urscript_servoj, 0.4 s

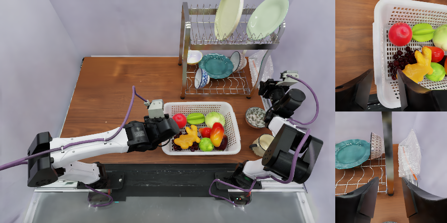R joints -31 83 36 44 -27 -3, 404 -455 206, 100 -6 -5, -6 -100 3, 44. L joints -70 78 59 -39 -38 -63, 188 27 161, 72 -17 -67, -1 -97 24, 43. Camera -115 13 857, 49 0 -87, 0 -100 0
servoj([-0.5376, 1.4465, 0.6367, 0.7597, -0.4778, -0.0448]) # right
rq_move(125) # right
servoj([-1.2138, 1.3613, 1.0349, -0.6835, -0.6626, -1.1020]) # left
rq_move(126) # left

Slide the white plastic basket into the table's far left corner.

servoj([-0.5404, 1.4517, 0.6403, 0.7703, -0.4829, -0.0438]) # right
rq_move(126) # right
servoj([-1.2095, 1.3628, 1.0197, -0.7456, -0.6875, -1.1456]) # left
rq_move(129) # left
